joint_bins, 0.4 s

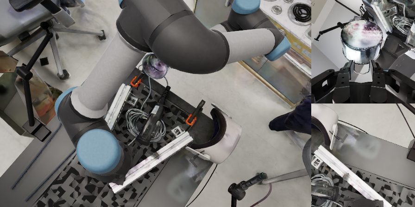R joints -132 -49 85 -38 -86 -35, 126 363 207, -72 -69 -4, 58 -57 -58, 32. Camera 188 -81 1073, -8 30 -95, 96 27 0

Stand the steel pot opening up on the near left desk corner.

183 194 92 177 137 176 0
